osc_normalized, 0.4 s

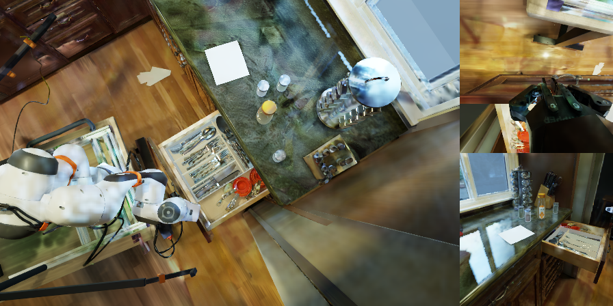R 272 -222 -80, -3 0 -100, -17 99 0, 20. Camera 498 -214 1247, 4 10 -99, 93 -37 0

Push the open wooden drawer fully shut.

[0.185, 0.032, -0.009, 0.003, -0.009, 0.004, 0.54]
